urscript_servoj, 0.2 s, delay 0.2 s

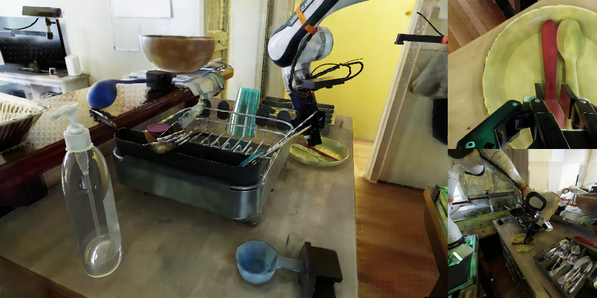R joints 5 32 -35 -111 19 106 -8, 427 -214 33, -43 27 -86, 55 84 -1, 22. Camera 386 601 373, 35 -83 -44, -92 -40 3
servoj([0.0790, 0.5516, -0.6120, -1.9293, 0.3267, 1.8473, -0.1434])
rq_move(187)

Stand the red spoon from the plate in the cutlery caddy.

servoj([0.0702, 0.5590, -0.5980, -1.9594, 0.3487, 1.8881, -0.1638])
rq_move(188)
